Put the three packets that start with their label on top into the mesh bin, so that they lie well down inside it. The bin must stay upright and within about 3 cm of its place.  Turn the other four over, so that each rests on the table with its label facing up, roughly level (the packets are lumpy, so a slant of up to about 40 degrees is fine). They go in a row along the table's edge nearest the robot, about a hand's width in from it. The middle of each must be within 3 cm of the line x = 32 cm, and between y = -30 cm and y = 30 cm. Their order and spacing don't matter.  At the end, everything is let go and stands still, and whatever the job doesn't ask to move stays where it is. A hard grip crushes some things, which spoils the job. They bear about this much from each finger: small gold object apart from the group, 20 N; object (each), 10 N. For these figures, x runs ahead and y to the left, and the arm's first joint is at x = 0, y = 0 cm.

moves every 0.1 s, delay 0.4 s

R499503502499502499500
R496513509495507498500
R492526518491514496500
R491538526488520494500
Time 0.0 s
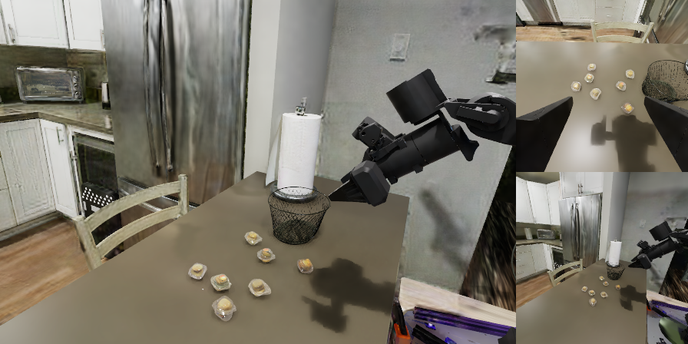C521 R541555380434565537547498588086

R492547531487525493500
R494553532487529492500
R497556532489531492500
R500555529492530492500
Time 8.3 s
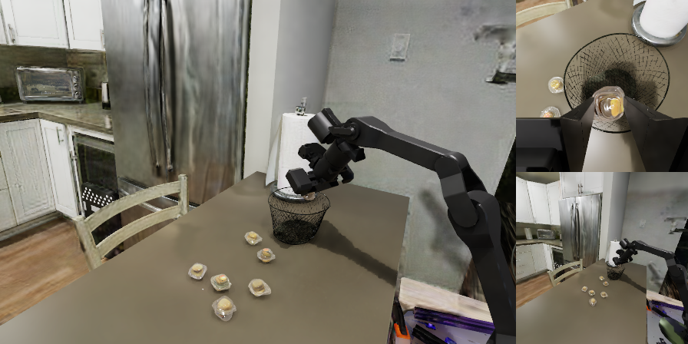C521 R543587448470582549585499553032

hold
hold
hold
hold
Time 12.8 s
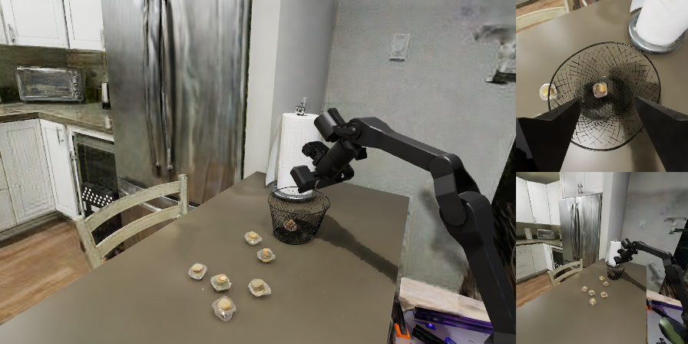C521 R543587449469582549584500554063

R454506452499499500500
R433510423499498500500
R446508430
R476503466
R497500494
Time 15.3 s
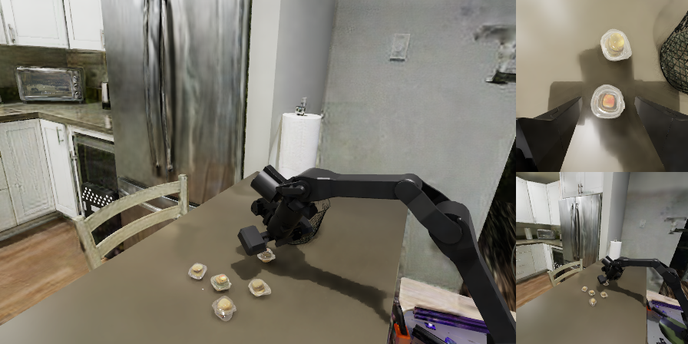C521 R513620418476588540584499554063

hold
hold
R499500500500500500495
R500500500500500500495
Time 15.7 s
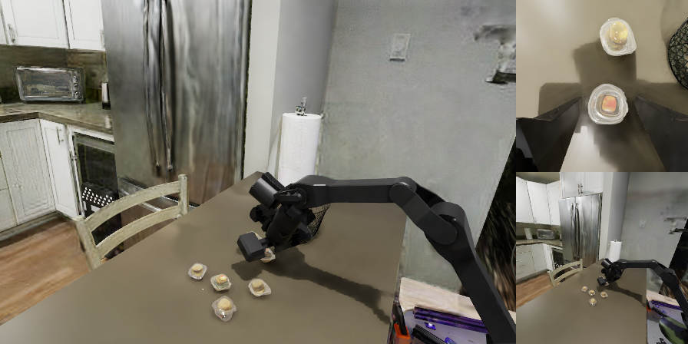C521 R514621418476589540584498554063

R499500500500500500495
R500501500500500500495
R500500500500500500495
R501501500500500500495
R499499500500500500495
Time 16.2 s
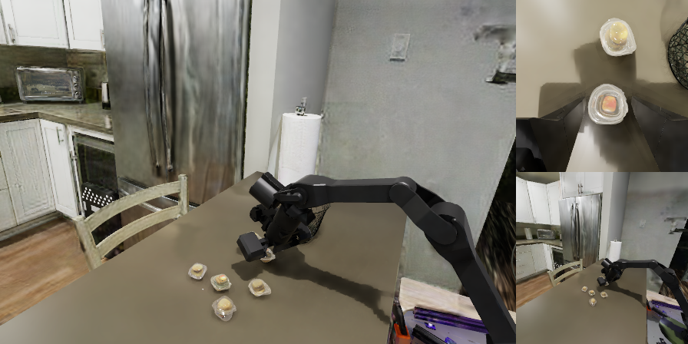C521 R514621419476589540584498554056

R500500500500500500495
R500500501500500500495
R501501500500500500495
R500499500500500500495
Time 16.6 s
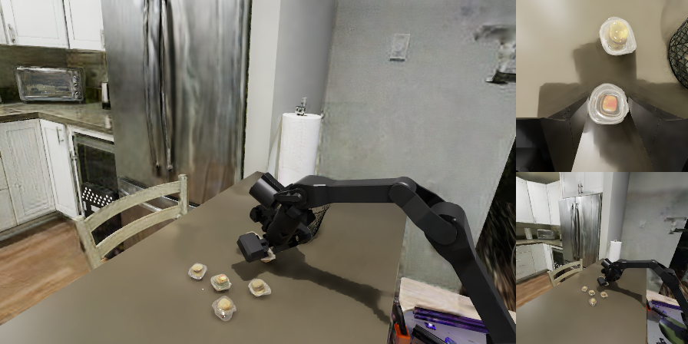C521 R514621419476589540584498554042

R500501500500500500495
R499499500500500500495
R500501500500500500495
R500500500500500500495
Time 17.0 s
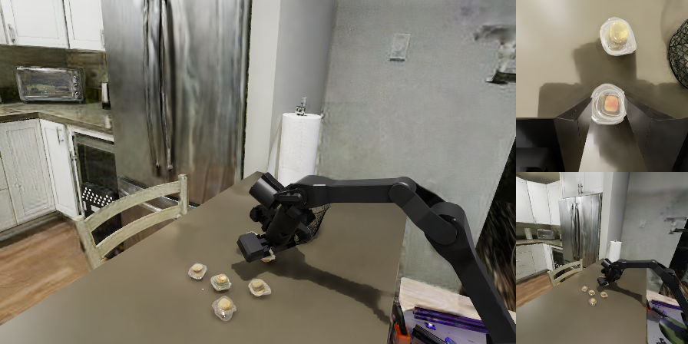C521 R514621418476589540584498554036

R500500500500500500495
R500500500500500500508
hold
hold
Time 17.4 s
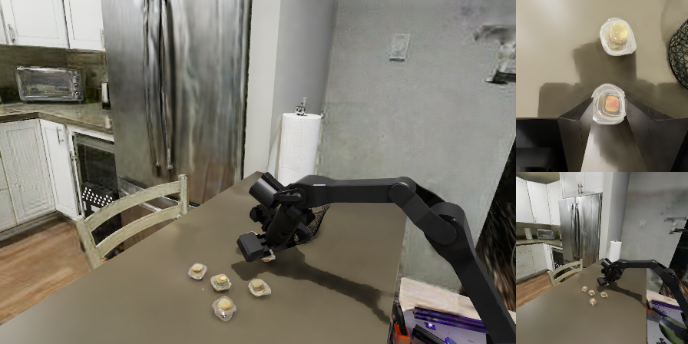C521 R513621419476589540584499554034

hold
R498477495502498503500
R497428483505495508500
R502390470507493512500
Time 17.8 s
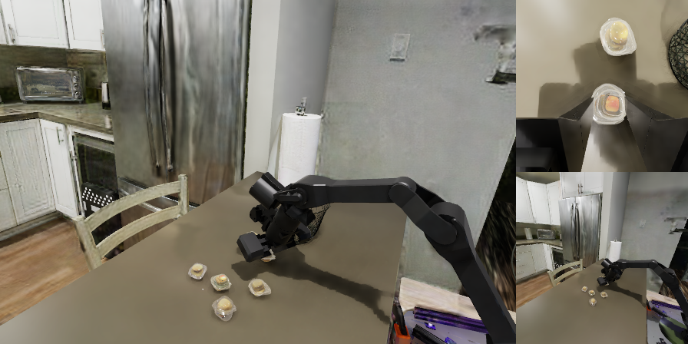C521 R514621419476589540584498554034

R506402470506493511500
R506454485503497506500
R502492498
R500503500
hold
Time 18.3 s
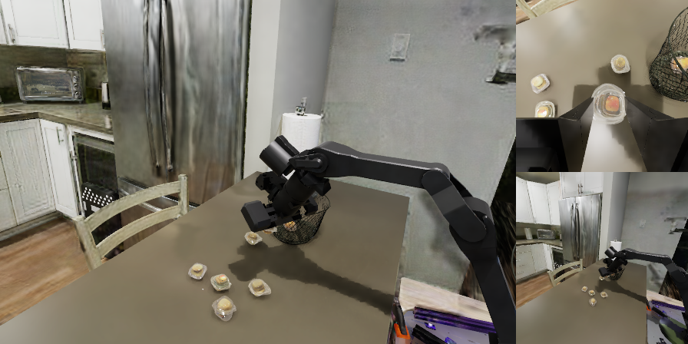C521 R513587410461581544579505561034

hold
hold
hold
R505500511500500499500
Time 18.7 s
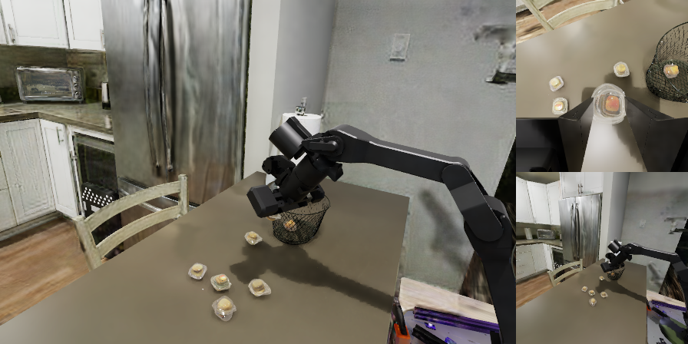C521 R514586409461581544579505561034

R521500538501501498500
R544503569501503496500
R564505588501504496500
R574504586501503496500
R571503571501502497500
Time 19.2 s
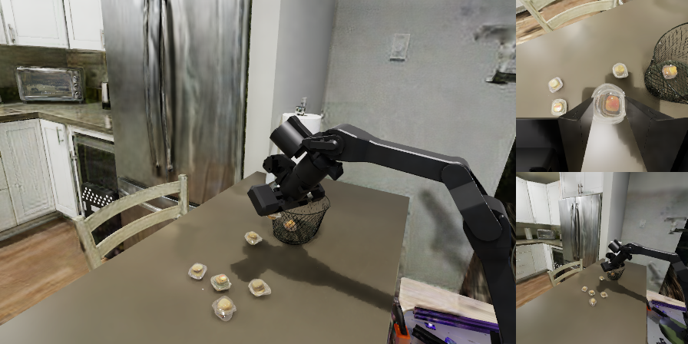C521 R517585415461581544579504561034

R550502543
R521501517
R502501502
hold
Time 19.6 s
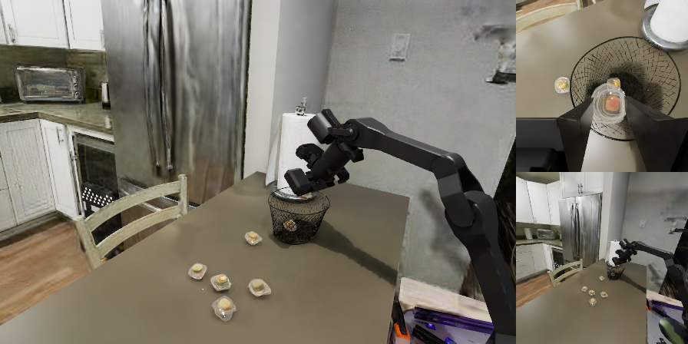C521 R545587449468582547582499557034

hold
hold
hold
R492517504498501499500
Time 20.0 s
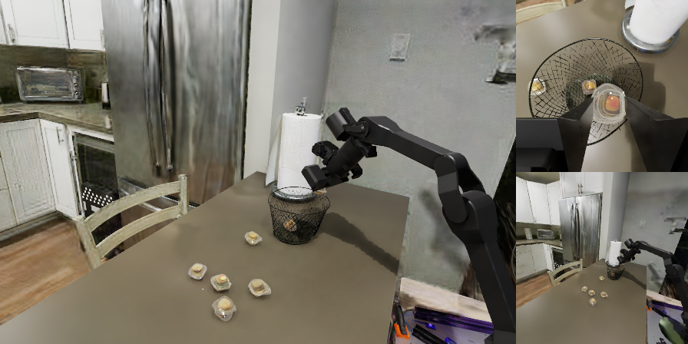C521 R550587452468582547582500557034

R475549509495501496500
R470560509493501495500
R483536504496500497500
R497507502
R501496502
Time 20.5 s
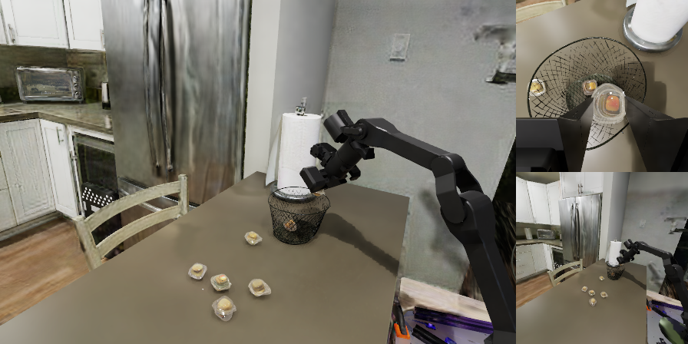C521 R548591453469583546582500557034

hold
hold
hold
hold
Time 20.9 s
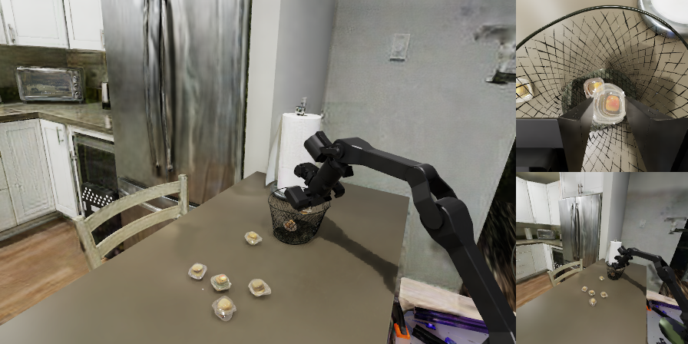C521 R542604455472587542583500556034

R498505500
R495509500499500500500
R497508500
R499503500499500499514
R500501501500500500514
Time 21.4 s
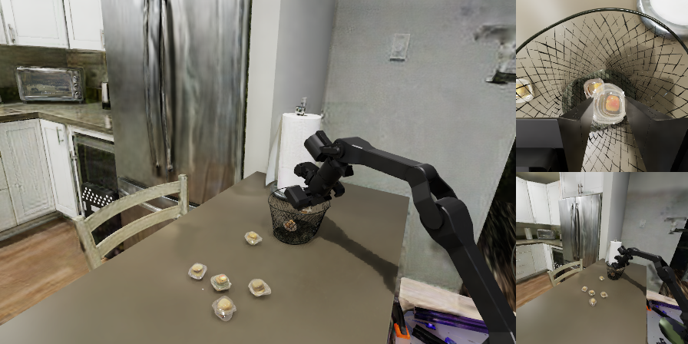C521 R542605455472587542583500556034

R500499501500500500507
hold
hold
hold
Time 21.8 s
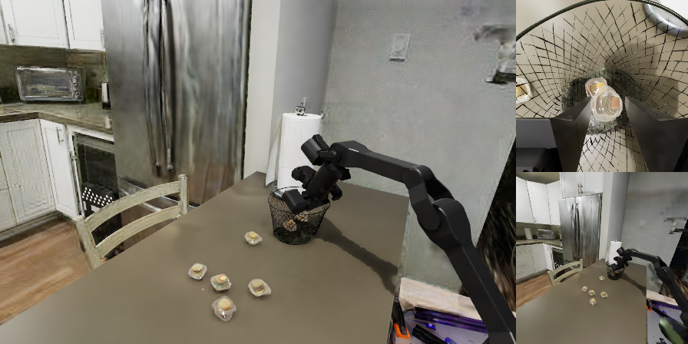C521 R541607455473587541583500556049

hold
R503495499501500500519
R504489498501500501519
R506486499501500501508
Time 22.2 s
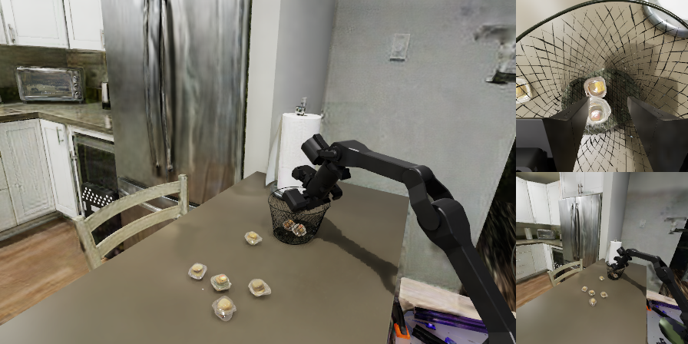C521 R541607455473587541583500556045

R507485499
R507485499502500501500
R506485499
R505488498501500501500
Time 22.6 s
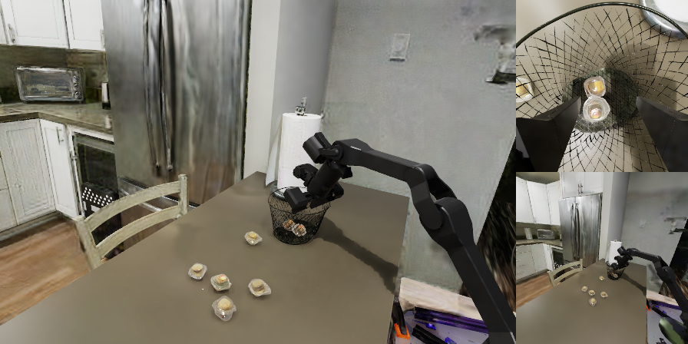C521 R542604455472587542583500556064

R503494499
R501497500
hold
hold
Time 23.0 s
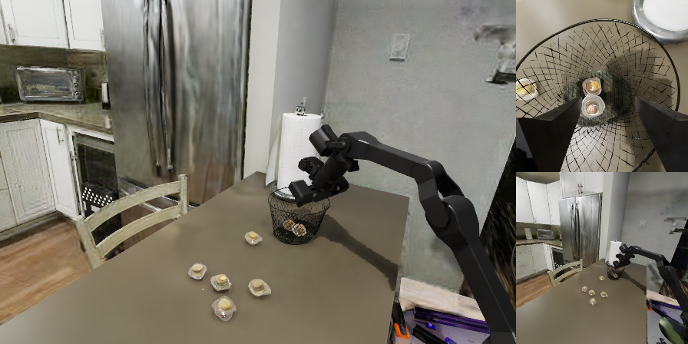C521 R544599454471585543583500556063

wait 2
R505489498502500501500
R515469494504500502500
R519463492504500502500
R512477495503500502500
R503494499
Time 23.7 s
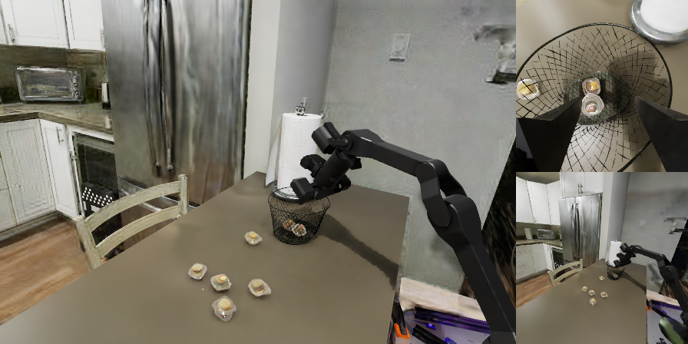C521 R545597454470585543583500556063

hold
hold
hold
hold
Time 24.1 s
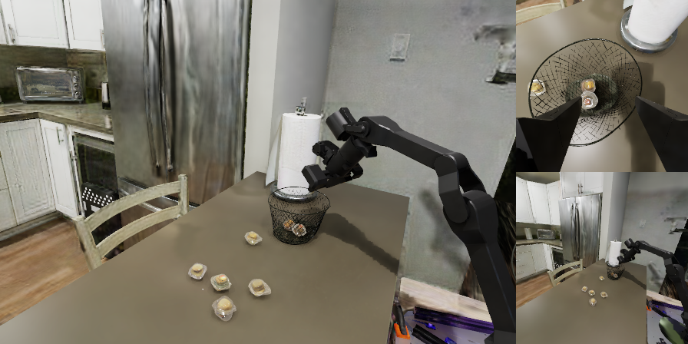C521 R550587453468582547583500556063

R490501493500499499500
R467505477499498498500
R441508457500497497500
R430509443500496497500
R438508442501496497500
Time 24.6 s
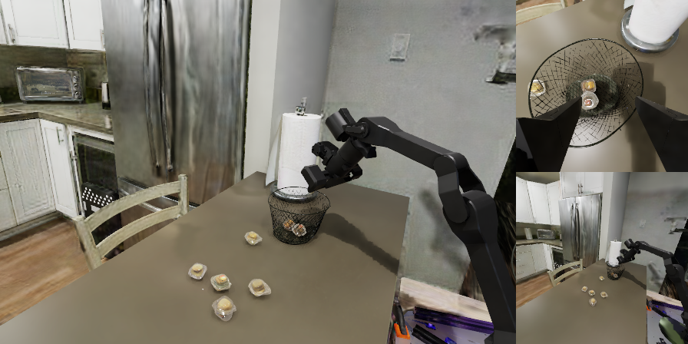C521 R549587452468582547582500557063

R460504459
R485503483
R498501498
R502500502
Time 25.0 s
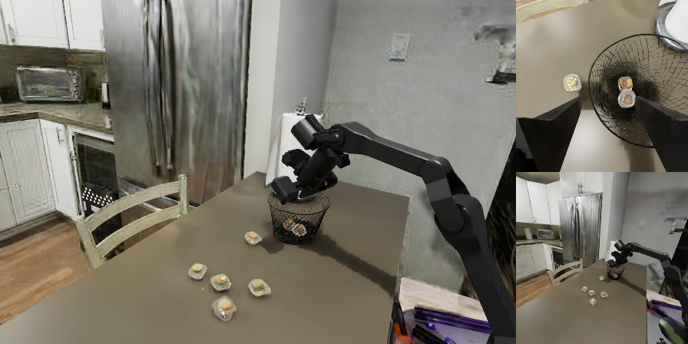C521 R527590434469583546579496561063

R500500500
hold
hold
hold
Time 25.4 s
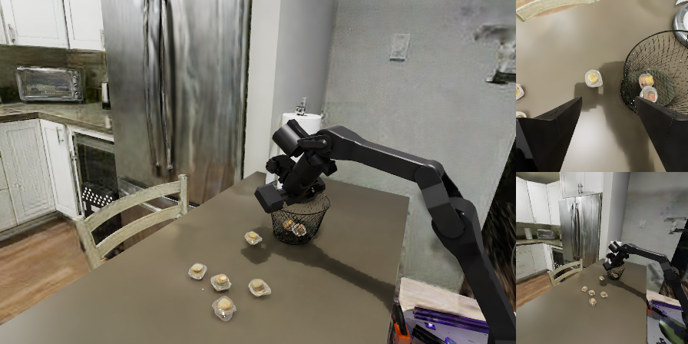C521 R520591427470583546579495561063

R489506492499499501500
R461521469497497502500
R431539439495495502500
R420550417493494502500
R432547415493495502500
R457532440495497502500
R483513475
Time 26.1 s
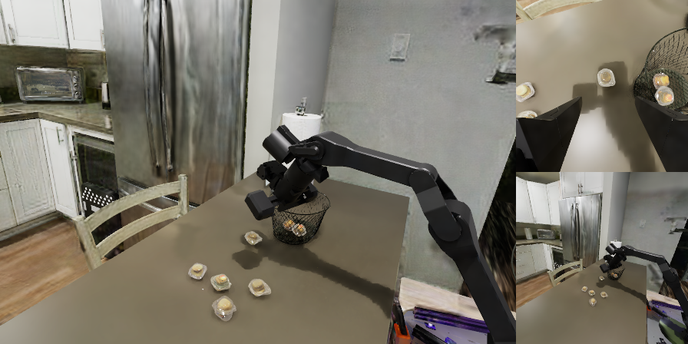C521 R510596419467584544577497563063

R497502497
hold
hold
hold
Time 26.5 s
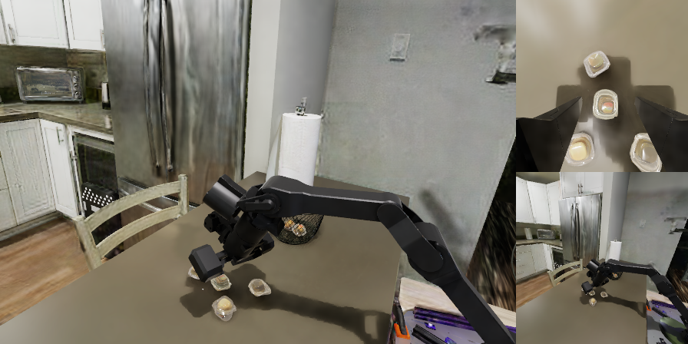C521 R487612390463586535573504568063

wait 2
R499509500
R498526499
R498531499
R499518499
R500504500
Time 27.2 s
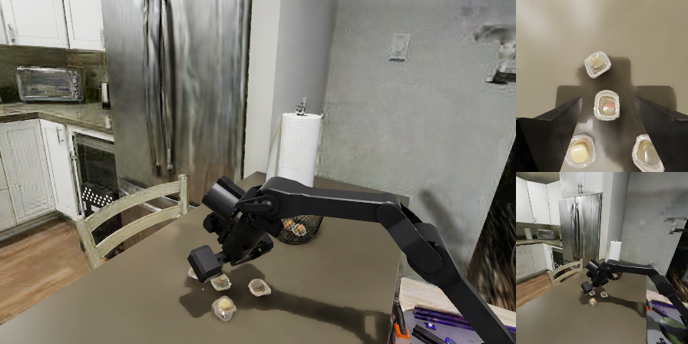C521 R487612391463586535573504568063

hold
hold
hold
hold
